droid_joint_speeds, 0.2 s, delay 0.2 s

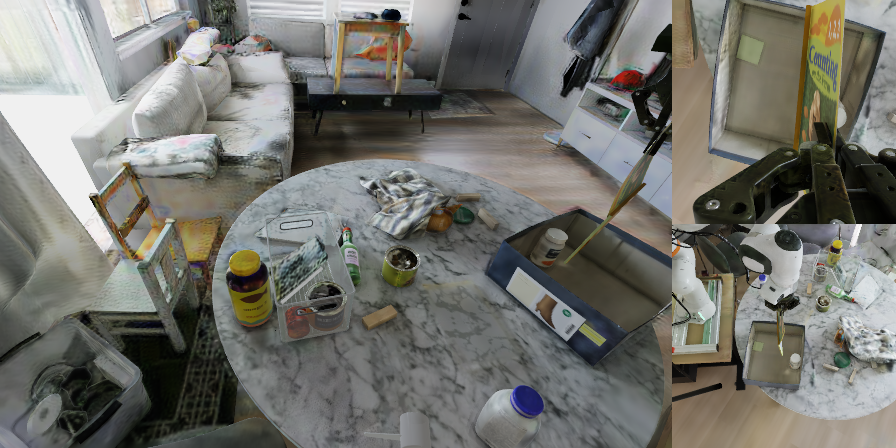R joints 5 -11 -34 -113 -6 102 59, 427 -272 379, -6 2 -100, 100 5 -5, 5. Camera 369 472 601, 59 -50 -63, -62 -78 5

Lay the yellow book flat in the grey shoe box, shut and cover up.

[-0.04, 0.07, -0.01, -0.32, 0.03, 0.39, -0.01, 1.00]
